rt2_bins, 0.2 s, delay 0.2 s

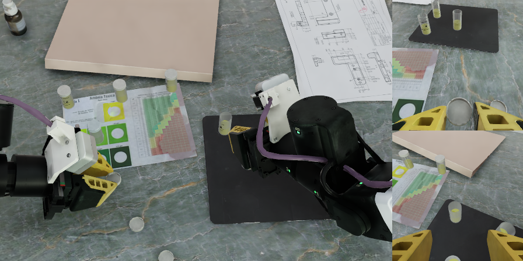R 301 -92 97, 76 42 -49, 49 -87 0, 47. L 227 126 68, 22 -87 -45, -97 -25 0, 22. Camera -112 2 711, 55 -1 -83, 0 -100 1

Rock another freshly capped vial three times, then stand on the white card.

0 122 121 123 128 129 134 125 128 128 128 128 127 128 255
